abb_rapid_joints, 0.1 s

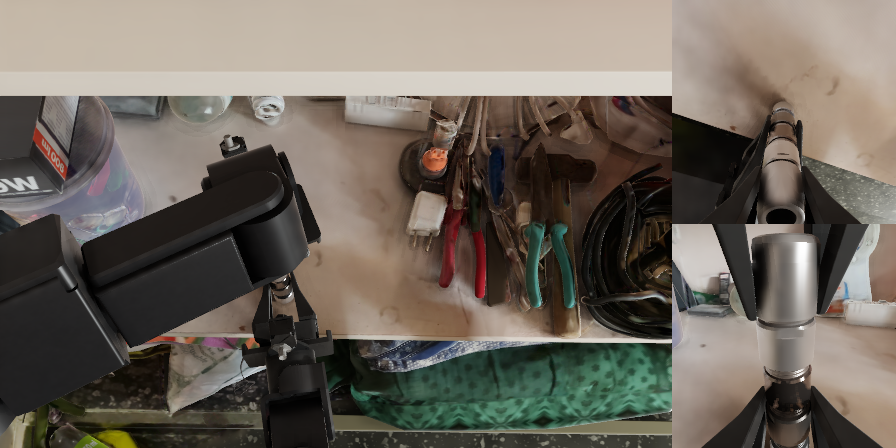R joints -8 4 29 -70 -12 -16 -16, 494 -70 46, 98 17 1, 17 -98 -1, 27. L joints 63 10 -77 54 81 82 -66, 495 -68 115, 1 0 -100, 37 -93 1, 25. Camera 241 -154 728, 44 2 -90, 1 -100 -2
T_ROB_R: MoveAbsJ [-7.6,3.6,29.2,-70.3,-11.8,-16.1,-16.0], vmax, fine, tool0;
T_ROB_R: g_MoveTo 26.6;
T_ROB_L: MoveAbsJ [62.6,9.5,-77.0,53.6,80.9,82.1,-66.4], vmax, fine, tool0;
T_ROB_L: g_MoveTo 25.4;

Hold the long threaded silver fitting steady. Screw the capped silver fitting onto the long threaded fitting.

T_ROB_R: MoveAbsJ [-7.6,3.5,29.3,-70.3,-11.7,-16.4,-15.7], vmax, fine, tool0;
T_ROB_R: g_MoveTo 0.0;
T_ROB_L: MoveAbsJ [62.5,9.3,-77.8,53.8,80.7,80.9,-67.1], vmax, fine, tool0;
T_ROB_L: g_MoveTo 0.0;
